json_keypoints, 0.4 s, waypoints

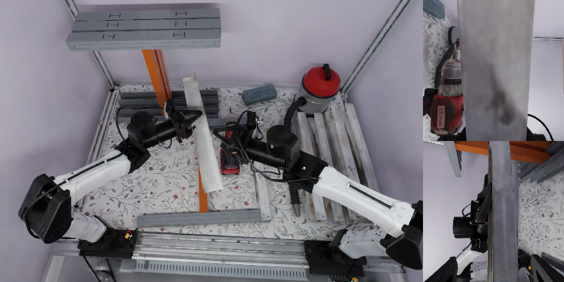R 252 10 337, 41 88 -23, 3 -26 -96, 83. L 347 84 307, 51 -86 -2, 5 0 100, 33. Camera -99 15 955, 49 3 -87, 5 -100 -1
{"right": {"points": [203.4, -95.8, 363.8, 250.5, 23.9, 386.2, 254.0, -3.2, 286.9]}, "left": {"points": [286.2, 187.8, 309.6, 348.3, 84.4, 332.9, 345.6, 84.3, 280.4]}}

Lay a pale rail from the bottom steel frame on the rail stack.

{"right": {"points": [202.2, -97.6, 353.0, 240.1, 23.4, 384.5, 243.8, 4.5, 282.8]}, "left": {"points": [290.5, 178.5, 320.6, 351.2, 78.0, 349.2, 352.1, 74.5, 319.9]}}
